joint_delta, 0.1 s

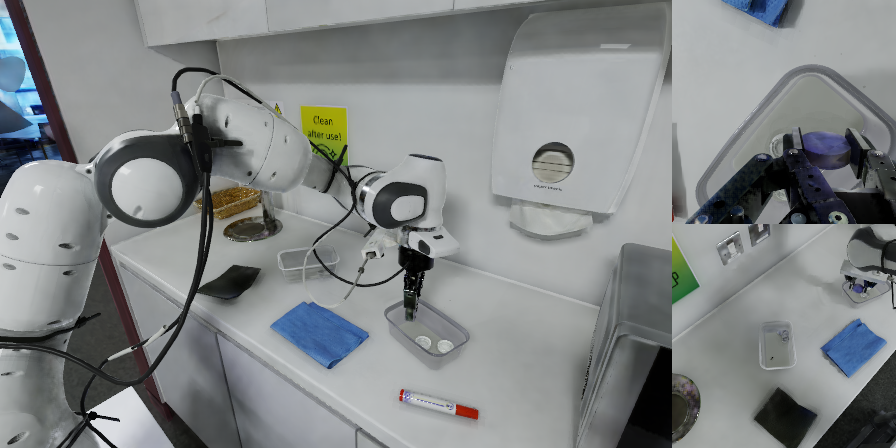R joints -13 28 -6 -92 1 115 47, 622 -217 58, -10 -3 -99, 91 40 -10, 38. Camera 58 -550 574, 65 64 -42, 69 -73 -4

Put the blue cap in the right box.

R498503501480498535488462
